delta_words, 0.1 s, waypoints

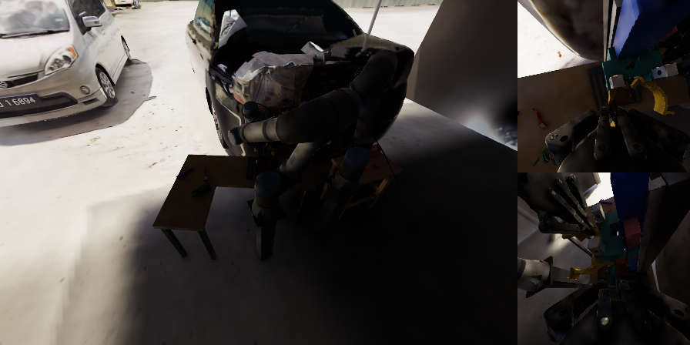R 101 750 970, -59 76 -25, 2 33 94, 16. L -23 729 928, 6 97 22, 97 -1 -25, 9. Camera 1448, 0 71 70, 100 0 0

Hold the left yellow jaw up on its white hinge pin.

R up 1 tipaway 0 close 15 L left 2 cw 2 close 8
